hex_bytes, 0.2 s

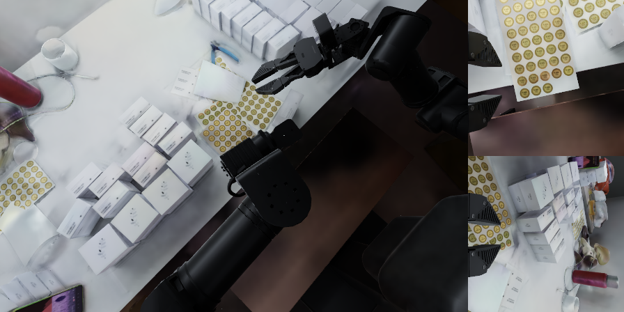R 70 601 334, -84 48 -26, -28 2 96, 27. L 43 640 87, -1 100 1, 55 1 -83, 39. Camera 763, 0 98 21, 100 0 0

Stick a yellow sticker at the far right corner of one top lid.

7FF777A8495A79777AF118B98CF9B67FD7F5866C03
